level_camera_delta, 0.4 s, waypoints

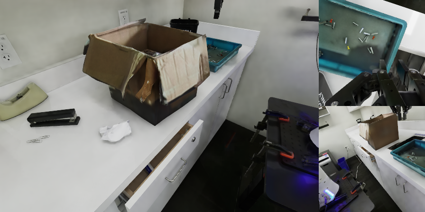R 272 174 872, 4 100 0, -38 1 -93, 24. Camera 439, -1 64 76, 100 1 0

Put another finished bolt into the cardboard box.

R593582614499427504499
